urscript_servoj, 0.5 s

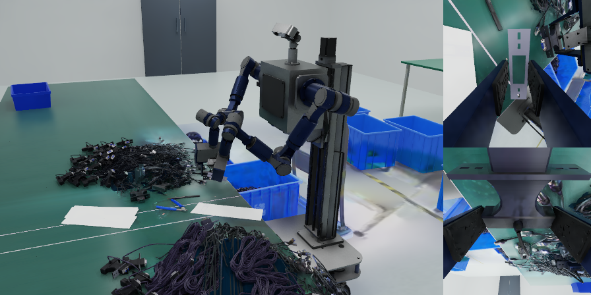R joints -54 120 61 -56 -22 119 -47, 354 -91 54, -6 -41 -91, 99 -16 1, 74. L joints -110 -112 103 -107 -25 121 -4, 388 111 122, -7 -60 -80, -48 -68 55, 22. Camera 938 1682 857, -32 -88 -34, -94 34 0
servoj([-0.9498, 2.0952, 1.0614, -0.9813, -0.3902, 2.0752, -0.8174]) # right
rq_move(35) # right
servoj([-1.9183, -1.9481, 1.8002, -1.8704, -0.4300, 2.1110, -0.0662]) # left
rq_move(190) # left

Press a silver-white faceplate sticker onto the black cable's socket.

servoj([-0.9509, 2.0933, 1.0638, -0.9764, -0.3898, 2.0738, -0.8177]) # right
rq_move(92) # right
servoj([-1.8735, -2.0404, 1.6351, -1.9157, -0.4216, 2.1411, -0.3388]) # left
rq_move(203) # left
